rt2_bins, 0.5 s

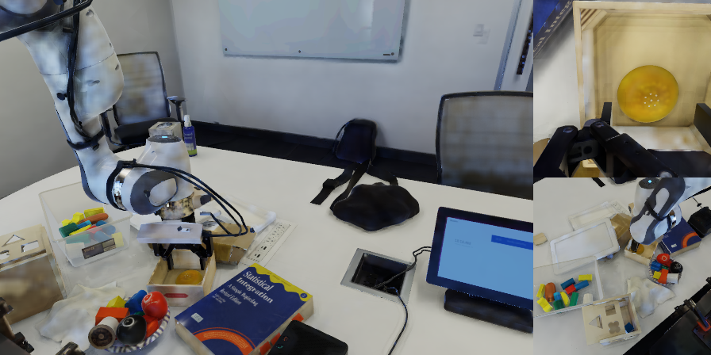R 560 -18 44, 2 0 -100, -41 91 0, 78. Camera 38 -536 631, 79 43 -44, 46 -89 -3

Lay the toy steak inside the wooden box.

0 140 211 183 130 120 86 110
